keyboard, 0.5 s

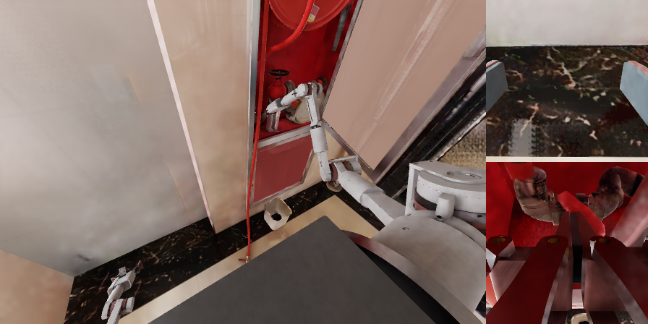R 128 395 871, -35 64 69, 89 0 45, 0. L -634 1037 274, -36 68 64, 88 2 47, 78. Base. Head -29 41. Camera 1452, 0 66 75, 100 0 0

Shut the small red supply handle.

R> d15 r7 w27 i1 e5 j1
